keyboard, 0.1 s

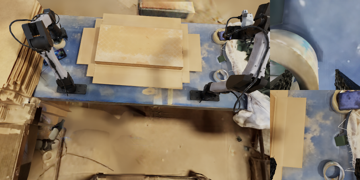R 552 709 529, 0 88 47, 100 1 -3, 94. L -532 994 690, -4 100 8, 93 1 38, 54. Camera 996, 1 96 29, 100 -1 0

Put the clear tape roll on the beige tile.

L> x1
